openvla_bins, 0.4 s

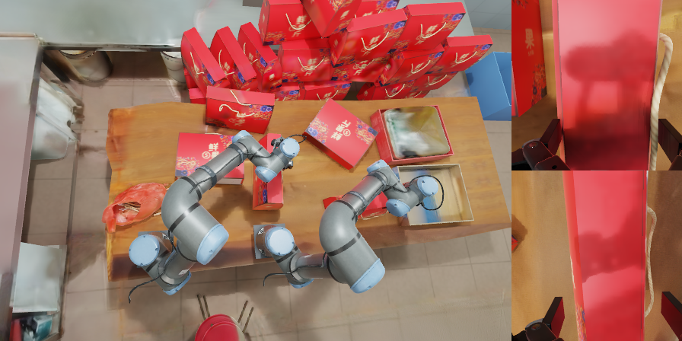R 609 136 1325, -14 25 96, 19 96 -22, 88. L 89 -11 1345, -14 25 96, 99 5 13, 87. Camera 1515, 13 -25 -96

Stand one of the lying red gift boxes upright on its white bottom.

128 128 128 128 128 128 255 132 121 100 128 128 128 255
